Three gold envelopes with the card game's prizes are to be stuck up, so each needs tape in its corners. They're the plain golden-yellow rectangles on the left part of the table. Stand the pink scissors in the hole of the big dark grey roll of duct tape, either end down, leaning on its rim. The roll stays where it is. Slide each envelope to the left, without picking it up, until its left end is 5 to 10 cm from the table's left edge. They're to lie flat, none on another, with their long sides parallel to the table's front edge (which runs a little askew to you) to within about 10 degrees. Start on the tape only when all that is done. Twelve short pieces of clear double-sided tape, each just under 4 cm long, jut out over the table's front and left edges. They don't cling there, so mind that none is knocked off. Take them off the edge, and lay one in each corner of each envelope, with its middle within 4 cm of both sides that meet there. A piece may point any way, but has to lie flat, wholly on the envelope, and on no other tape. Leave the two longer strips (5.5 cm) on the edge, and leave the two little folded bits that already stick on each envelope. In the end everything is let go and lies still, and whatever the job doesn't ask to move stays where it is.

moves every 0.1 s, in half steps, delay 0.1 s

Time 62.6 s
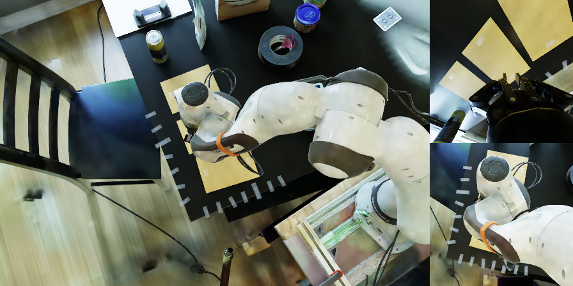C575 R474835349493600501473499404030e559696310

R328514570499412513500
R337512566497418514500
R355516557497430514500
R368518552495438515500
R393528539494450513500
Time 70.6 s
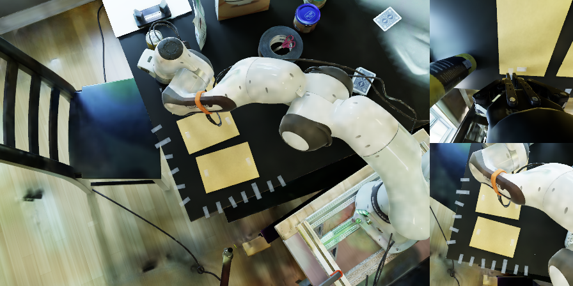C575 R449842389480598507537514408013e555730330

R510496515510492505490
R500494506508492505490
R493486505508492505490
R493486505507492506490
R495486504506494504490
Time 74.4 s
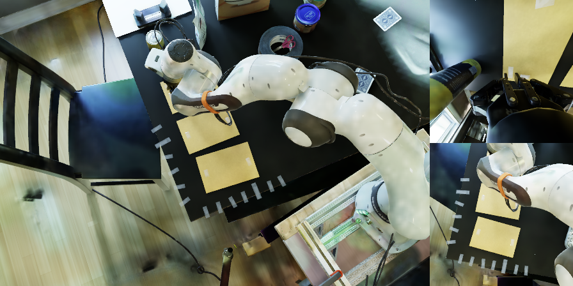C575 R452843392477597512539520410025e556727331

R496504501
R494502502
R495500504
R495498504
R497500503
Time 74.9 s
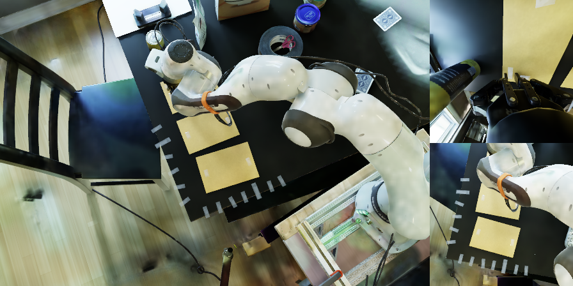C575 R452844392477597511539520410025e556728331

R498486501
R500472500
R498464488499498498500
R500458477498496494500
R494462434495492487506
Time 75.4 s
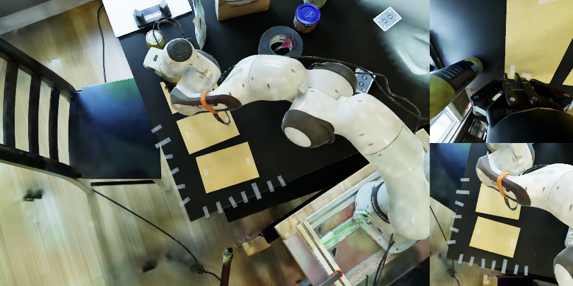C575 R450842393476596512539521410025e556728331

R492466394492488479506
R486474362489486472505
R484478346489484470500
R486484356489488470500
R490488371492490473500
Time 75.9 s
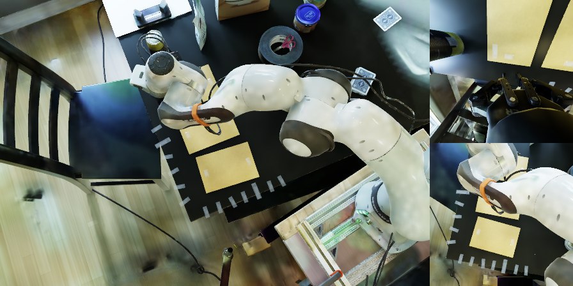C575 R444839372484599505549512414031e552725325

R494496395493492475500
R496504412496494478500
R499520441497496482500
R500534461497498486500
R504536483498500490500
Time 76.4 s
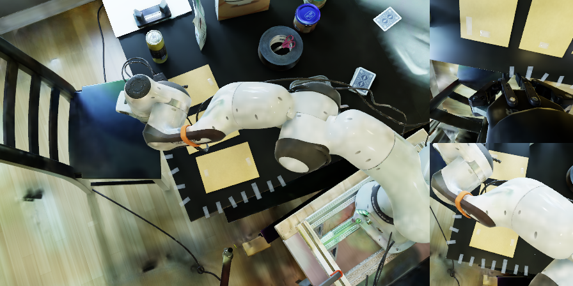C575 R441839354495600500556503417031e548726317

R505532496499502492500
R506518500500502494500
R506506498500502494500
R505496496
R507494495
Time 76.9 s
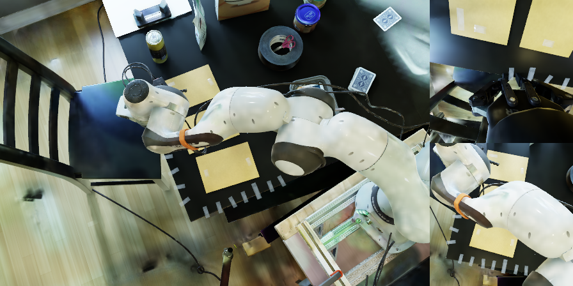C575 R441845352498600500557501418031e547733317

R506494493
R508496493
R506496493
R505498496
hold
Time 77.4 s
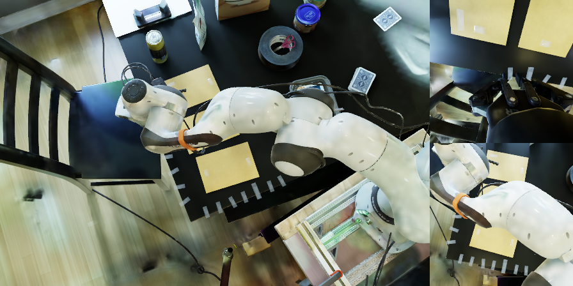C575 R441844352500600499557500418031e547733316

hold
hold
hold
R501504504
R500508506
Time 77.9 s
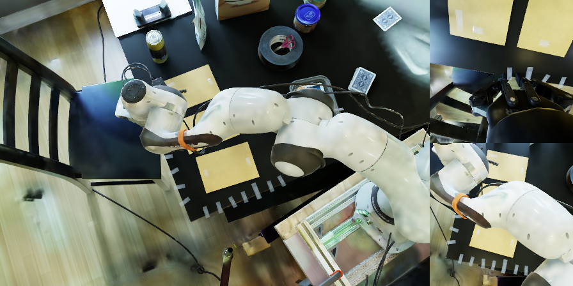C575 R442844352500600499556499417031e546733316

R500510504
R499510503
R498510501
R498508501
R496504501
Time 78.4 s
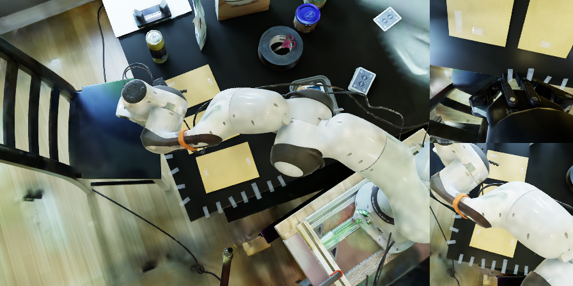C575 R442846352501600499556499417031e546734316

R496502501
hold
hold
hold
hold
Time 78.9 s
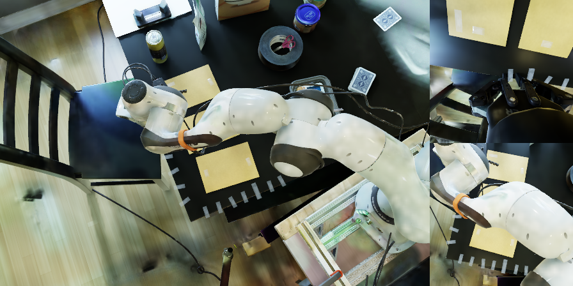C575 R442846352500600499556499417031e546735316

hold
hold
hold
R500500500500500500478
R500500500500500500478
R500500500500500500481
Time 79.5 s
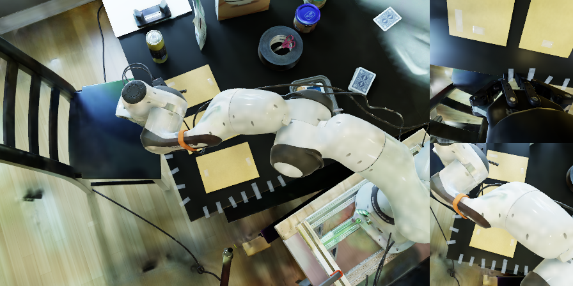C575 R442846352500600500556500417023e546735316

R502502499500500500491
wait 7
R502488499
R502474499
R508458505
R514444514
R542442542
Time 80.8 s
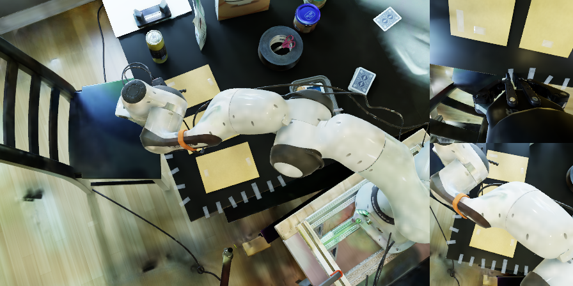C575 R441845353500600500556500417013e547734317

R570446567497502499490
R588460584
R593472587
R581486572499500503490
R569496553
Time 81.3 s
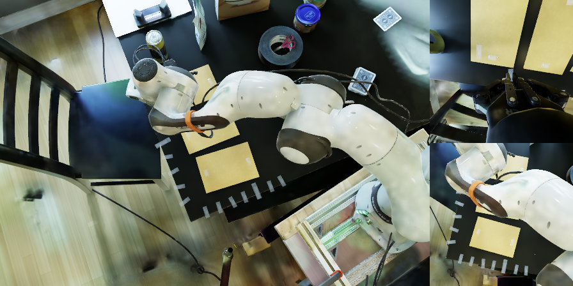C575 R452840368502600500553499416013e551726322

R547508527
R530514510
R513512499
R502508495500496504490
R496500495500496504490
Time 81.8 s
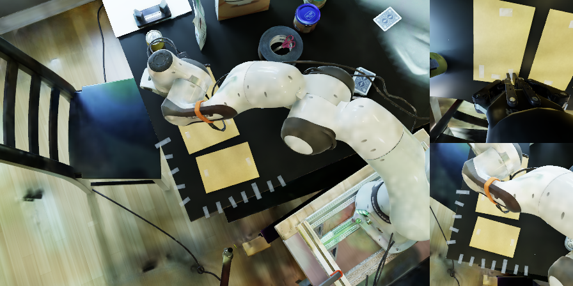C575 R461844374502600500553499415013e554724326

R493494498500496504490
R491492499500496506490
R491492499500496506490
R491492499500496506490
R493492498500496504490
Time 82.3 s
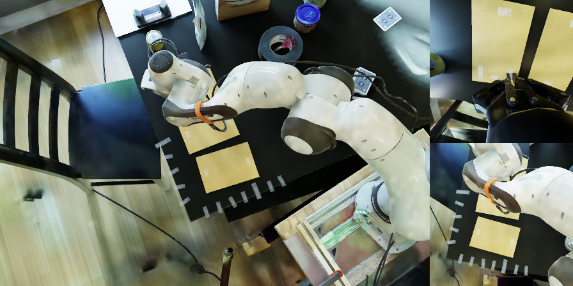C575 R461845374502600500553498415013e554724326

R495492498
R497492497
R499492496
R500494496
R502494495
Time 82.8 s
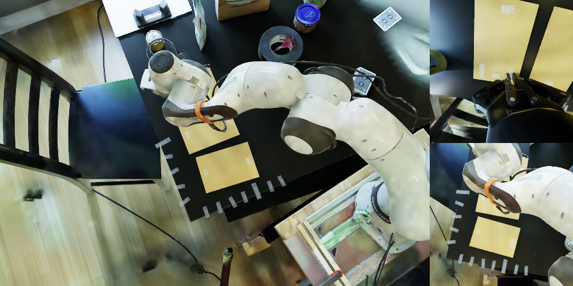C575 R460845374500600500554500416013e554724327

R503494497
R501496497
hold
hold
hold
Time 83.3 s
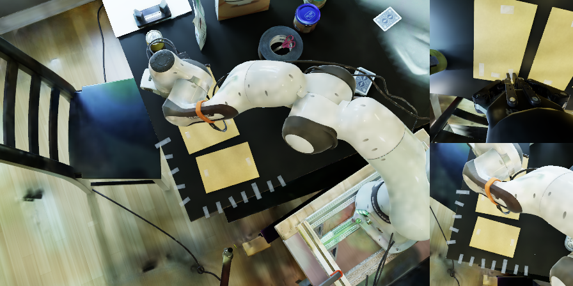C575 R460844374500600500554500416013e554723327

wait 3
R501504502
R501510502
R501510502500500500514
R500508500500500500511
R498508501500500500511
R496506501
R497506503
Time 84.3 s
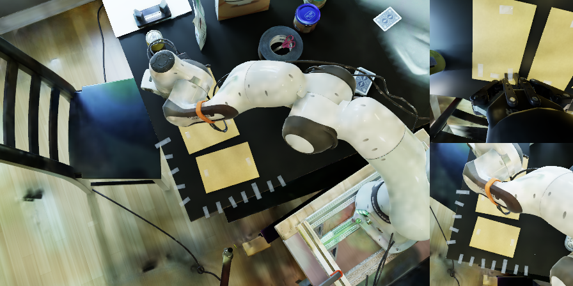C575 R460845373501600499554499416024e554723327

R497506503
R496506501
R497506503
R497506503
R497506503
R497504503
R497490503
R495474504
R493460492501504502500
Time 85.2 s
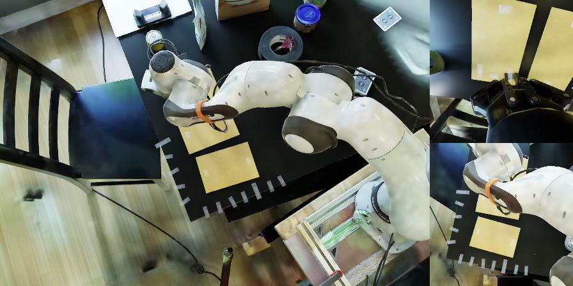C575 R460845373501600499554499416024e554723327

R494450479501506502500
R491450431500518500507
R488454385499530498507
R485466343499538498505
R486474321501542497500
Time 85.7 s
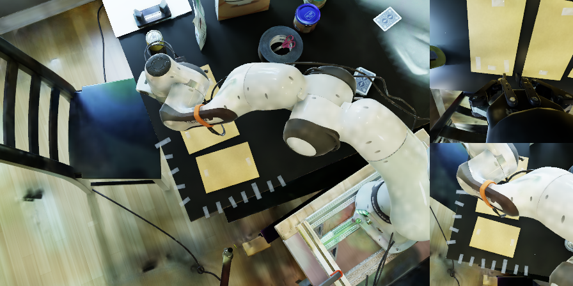C575 R456840366499600499548500412031e553719324

R493480329501542497500
R500484348501542497500
R506490380503538497500
R510494402503534497500
R511508434504528499500
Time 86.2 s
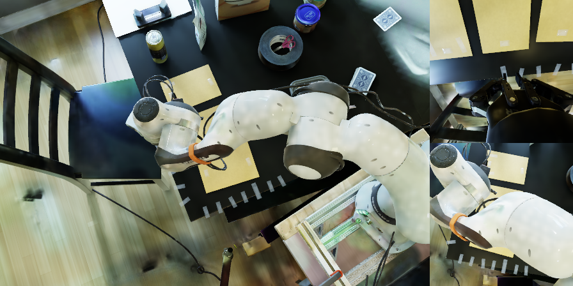C575 R450840334499600499528499404030e550713311

R513518455502524499500
R515518477502518499500
R512518493502514499500
R509512501502510499500
R507506502502508499500
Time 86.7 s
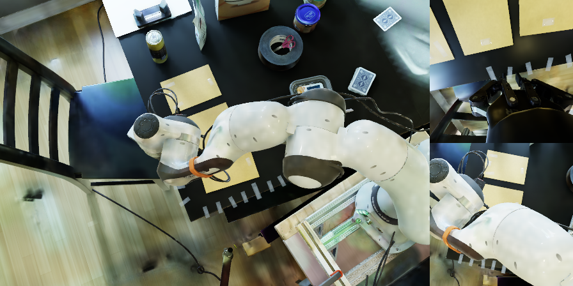C575 R451844327500600499519499402030e548713307

R504502499502506499500
R503498497503506501500
R501498497503506501500
R503498497502506499500
R505498496
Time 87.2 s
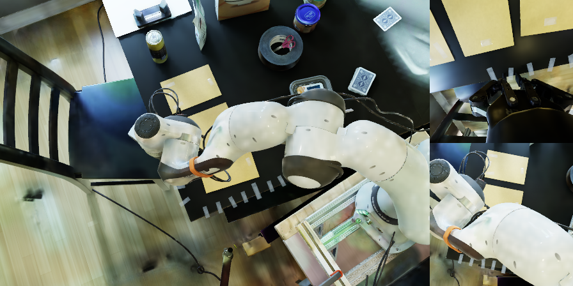C575 R451844327500600499518499402030e548714307

R505498496
R504496499
R504496499
R504496500
R503496501
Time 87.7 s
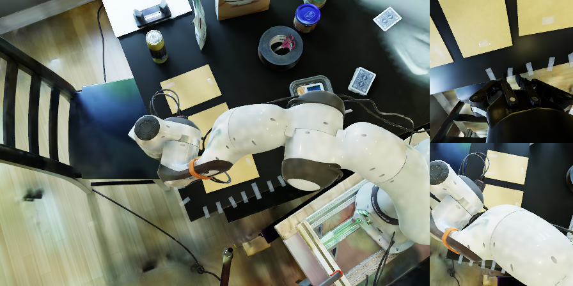C575 R451845327500600500516500401030e548714306

R503496501
R502494499
R502494499
R502496499
R504498499
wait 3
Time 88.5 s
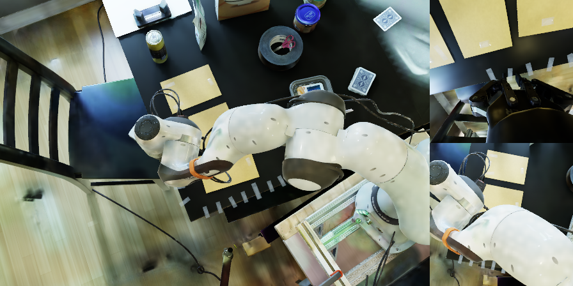C575 R452844327500600500516500401030e548713306

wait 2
R500504500
R501508502500502500500
R501510502
R499512503
R497512503
R494512502
R494512502
R494512502
R494512502
R494510502
R494510502
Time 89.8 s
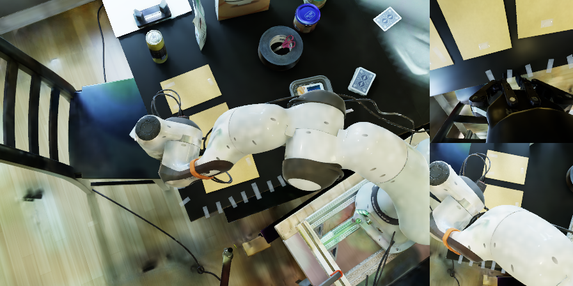C575 R453845327501600500516500401030e548713306

R493510503
R493508503
R493506503
R493502503
R493500503
